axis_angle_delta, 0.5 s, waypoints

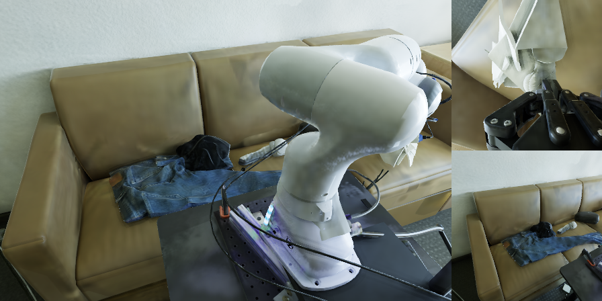R 391 -730 160, 24 -49 -84, 65 72 -24, 9. Camera -319 281 918, 72 -24 -65, -32 -95 0

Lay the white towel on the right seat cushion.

position: -0.7 0.8 -1.3; rotation: 0.65 0.66 0.38 0.3; gripper: 0.0
